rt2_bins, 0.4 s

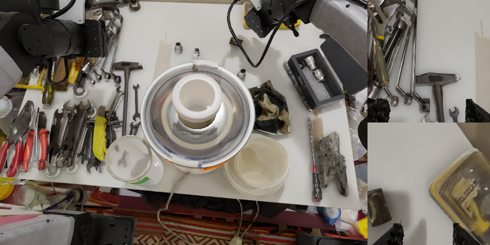R 565 -59 90, 52 21 -83, 72 -63 29, 37. L 405 309 188, 63 -1 -78, 0 -100 0, 56. Camera 86 67 600, 32 7 -94, 9 -100 -4

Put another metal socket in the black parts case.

0 124 134 125 121 132 145 152 129 128 128 128 128 128 102
